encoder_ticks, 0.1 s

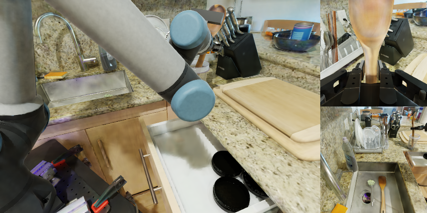R joints -223 -68 117 -197 -39 -16, 662 -170 363, 92 21 -34, 16 -97 -17, 23. Camera 64 -405 509, 66 52 -54, 59 -81 -6
-488,1277,3380,-190,1604,1866,23

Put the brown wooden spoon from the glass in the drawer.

-487,1255,3367,-160,1603,1867,0
